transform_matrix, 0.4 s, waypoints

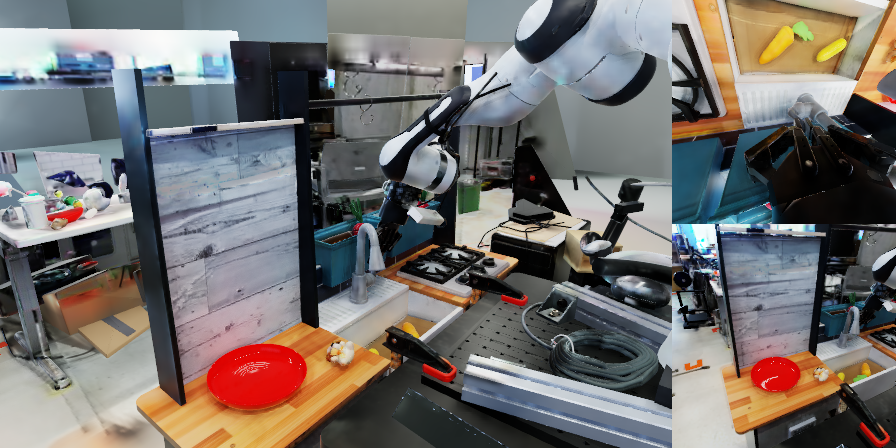R 689 -254 201, 22 30 -93, -11 95 28, 14. Camera 34 590 635, 65 -70 -30, -73 -68 0
matrix: -0.968 -0.112 0.223 0.689 -0.041 0.953 0.300 -0.254 -0.246 0.281 -0.928 0.201; gripper: 0.014

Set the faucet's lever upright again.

matrix: -0.976 -0.103 0.192 0.692 -0.038 0.949 0.313 -0.252 -0.214 0.298 -0.930 0.199; gripper: 0.037
